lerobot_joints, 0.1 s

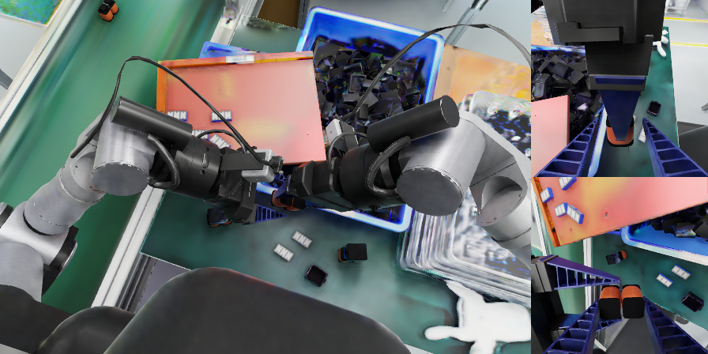R joints -71 -56 50 -111 -101 70 -34, 315 -3 225, -5 57 -82, 14 -81 -57, 55. L joints -25 39 -11 -130 77 77 116, 311 9 226, 14 -81 -57, -98 -17 0, 57. Camera 143 -10 835, 30 10 -95, 30 -95 0
{"right_j1.pos": -70.5, "right_j2.pos": -56.4, "right_j3.pos": 50.0, "right_j4.pos": -111.2, "right_j5.pos": -101.0, "right_j6.pos": 69.9, "right_j7.pos": -34.1, "right_grip.pos": 53, "left_j1.pos": -25.0, "left_j2.pos": 39.5, "left_j3.pos": -11.0, "left_j4.pos": -130.3, "left_j5.pos": 77.0, "left_j6.pos": 77.3, "left_j7.pos": 115.8, "left_grip.pos": 55}

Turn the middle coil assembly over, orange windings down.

{"right_j1.pos": -70.5, "right_j2.pos": -56.4, "right_j3.pos": 50.0, "right_j4.pos": -111.2, "right_j5.pos": -101.0, "right_j6.pos": 69.9, "right_j7.pos": -34.1, "right_grip.pos": 41, "left_j1.pos": -25.2, "left_j2.pos": 39.2, "left_j3.pos": -11.3, "left_j4.pos": -130.0, "left_j5.pos": 76.7, "left_j6.pos": 77.1, "left_j7.pos": 115.9, "left_grip.pos": 55}
